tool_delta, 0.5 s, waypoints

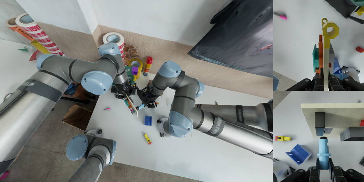R 95 544 127, -19 95 -25, -54 11 84, 21. L -18 511 156, 22 92 -31, 84 -2 54, 8. Camera 762, 7 92 38, 100 -7 0

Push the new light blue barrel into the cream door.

R515502504501496499479 L500500500500500500492
